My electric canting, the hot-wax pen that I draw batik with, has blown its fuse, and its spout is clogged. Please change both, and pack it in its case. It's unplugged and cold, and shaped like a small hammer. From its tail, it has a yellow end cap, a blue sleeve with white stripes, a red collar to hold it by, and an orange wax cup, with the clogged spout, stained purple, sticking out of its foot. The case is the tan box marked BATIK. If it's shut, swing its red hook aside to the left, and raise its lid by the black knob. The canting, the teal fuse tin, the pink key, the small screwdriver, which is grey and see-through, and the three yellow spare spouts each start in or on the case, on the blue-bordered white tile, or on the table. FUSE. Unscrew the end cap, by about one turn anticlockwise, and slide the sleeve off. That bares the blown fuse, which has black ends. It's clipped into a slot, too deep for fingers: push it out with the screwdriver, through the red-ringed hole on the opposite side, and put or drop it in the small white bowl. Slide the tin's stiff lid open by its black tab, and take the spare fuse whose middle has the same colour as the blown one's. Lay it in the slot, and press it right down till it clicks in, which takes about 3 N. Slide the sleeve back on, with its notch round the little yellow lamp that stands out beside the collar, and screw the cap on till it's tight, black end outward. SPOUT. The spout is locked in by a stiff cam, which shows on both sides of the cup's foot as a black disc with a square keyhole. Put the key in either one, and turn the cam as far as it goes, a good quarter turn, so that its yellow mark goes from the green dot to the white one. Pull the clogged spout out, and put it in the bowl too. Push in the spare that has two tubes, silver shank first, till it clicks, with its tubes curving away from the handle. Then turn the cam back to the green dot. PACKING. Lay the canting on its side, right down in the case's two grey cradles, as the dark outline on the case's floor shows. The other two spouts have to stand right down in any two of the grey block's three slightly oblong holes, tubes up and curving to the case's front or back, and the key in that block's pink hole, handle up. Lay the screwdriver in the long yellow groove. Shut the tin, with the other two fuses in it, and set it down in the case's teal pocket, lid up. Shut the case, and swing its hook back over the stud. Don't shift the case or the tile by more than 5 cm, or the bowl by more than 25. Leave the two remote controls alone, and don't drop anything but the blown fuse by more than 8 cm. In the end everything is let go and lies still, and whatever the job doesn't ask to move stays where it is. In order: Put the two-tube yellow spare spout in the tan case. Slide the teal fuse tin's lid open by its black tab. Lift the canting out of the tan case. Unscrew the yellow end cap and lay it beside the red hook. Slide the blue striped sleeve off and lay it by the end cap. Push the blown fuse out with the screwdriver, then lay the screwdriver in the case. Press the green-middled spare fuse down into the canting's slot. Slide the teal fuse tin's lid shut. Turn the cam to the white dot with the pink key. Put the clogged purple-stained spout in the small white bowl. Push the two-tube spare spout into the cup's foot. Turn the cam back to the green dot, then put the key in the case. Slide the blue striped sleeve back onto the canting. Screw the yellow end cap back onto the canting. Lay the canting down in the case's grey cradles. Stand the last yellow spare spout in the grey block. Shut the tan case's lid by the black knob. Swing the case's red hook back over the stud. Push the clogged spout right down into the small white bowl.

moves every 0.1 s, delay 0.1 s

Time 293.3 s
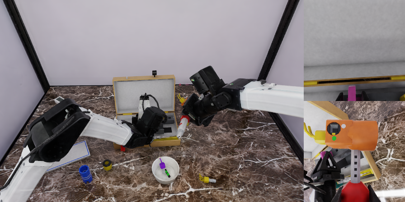C541 R530634384466580550574556462030 L492655408495539592600502505024

R486497499 L503443477501501499500
R489493502 L502445481502500497500
R489489503500501503490 L491453476495501499500
R488488503500502503490 L480468470488503503500
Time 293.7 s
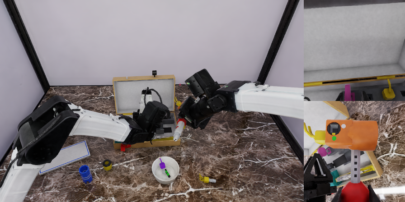C541 R527635383465580548574555462030 L494641403499538593600500501024

R489489503 L477480469485504505500
R489491502 L473486464482506505505
R490492501499501502490 L470492461479507505505
R493492502 L470501463480506505500
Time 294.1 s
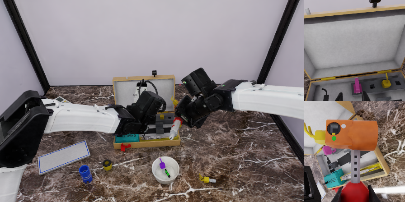C541 R523634383463580548573557461030 L489633396501549587600504497029

R492492501498502501490 L468504460478507506505
R491492501 L466505457478508506505
R490492501498501501490 L467506461479507506500
R491493500498501501490 L464505460479507505506
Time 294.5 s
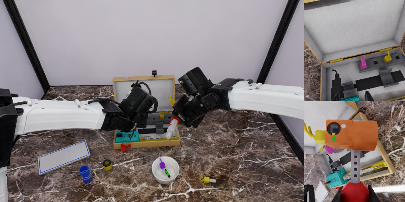C541 R520634383462580547572557460030 L482633385505564577599508487033

R492493500498502501490 L463505460478507505506
R492493500 L464508462479506506500
R491492500499501502490 L463509460478507507505
R490492500 L462510457477508507505
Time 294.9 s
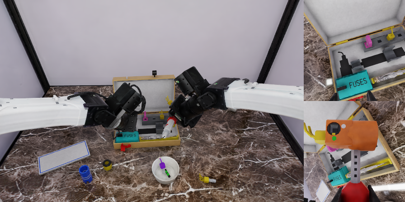C541 R518634382462580546571557459030 L475631377508575565598507480040

R492493500499501502490 L464511460479508507500
R490492501 L462510457478509508506
R490492500498502502490 L462510456478509508506
R490491501 L464511458479509507500
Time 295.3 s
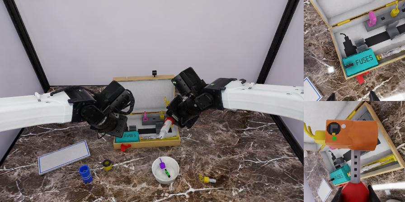C541 R515634382461580545570558458030 L467633369509586551596507472048

R490491501 L461513456478509508500
R491492500498501501490 L461513454477510507500
R492493500 L464513457478509507500
R492494500498501501490 L463514455478509507500
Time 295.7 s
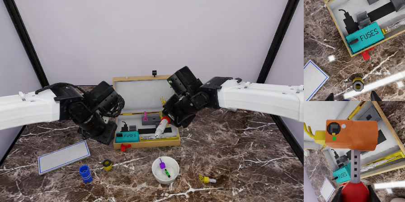C541 R512633382460580545569558457030 L459635360507593535593506464048

R492494499 L465515456478509507500
R492493499498501502490 L466516457479509507500
R494493500 L472512465483507505500
R495492500 L477512469485506504500
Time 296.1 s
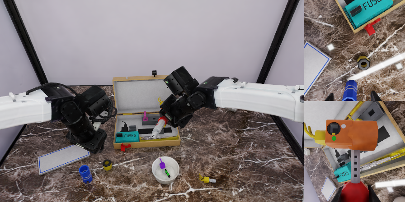C541 R510633381459580544568558456030 L451638352504598520590505456048

R496492501 L480512473486505504500
R495492501 L481513474486505504500
R495493501 L481513476487504504500
R496493501 L482513477488503504500
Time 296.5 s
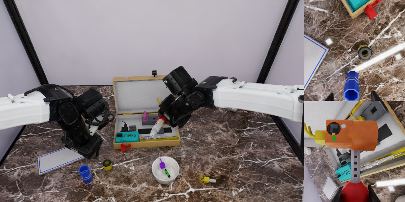C541 R509633381459580543568559456030 L449640349504599513588503452048

R497493501 L483512478489503504500
R497493501499501501490 L484511479489503504500
R497493501 L485511480489502504500
R497493501 L485511480489502504500
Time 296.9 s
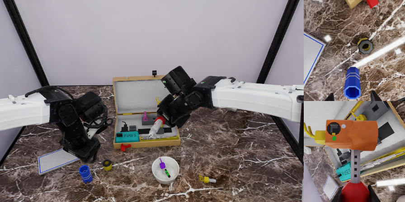C541 R508633381459580543568559455030 L447642347503600508587502450048

R498493501 L486510481490501504500
R498493501 L486509482491501503500
R499493500 L487508484492501503500
R499493500 L488508484492500503500
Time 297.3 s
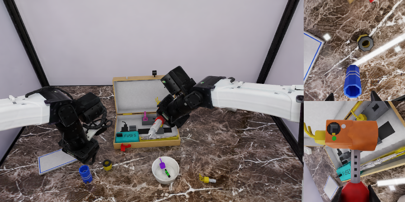C541 R508633381459580543567559455030 L446643346502600506586501449048

R499494501 L489506485493500503500
R500496500 L490506485493500503500
L490505487494500503500
L493502491496500502500
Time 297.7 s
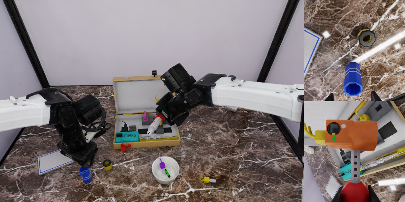C541 R507631381458580543567559455030 L445645344501600502586501449048

L496500495
L499499498
hold
hold
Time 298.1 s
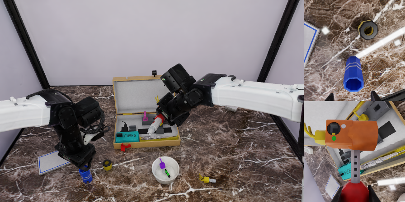C541 R507631381459580543567559455030 L444645342499600499586500449048

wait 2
L501504500500501500500
L502508499500502500500
L502513500
L504515502
L506515504
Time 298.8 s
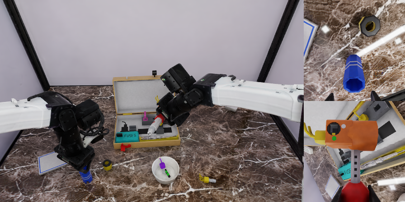C541 R507631381459580543567559455030 L442648341498600498586501448048

L507514505
L507514505
L506514505
L506515504
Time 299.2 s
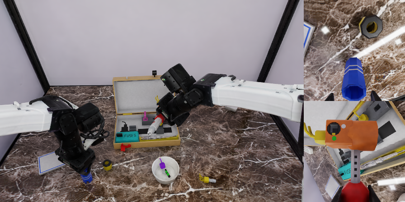C541 R507631381459580543567559455030 L443650341499600499585500448048

L506514504
L506511504
L506508504
L505506503
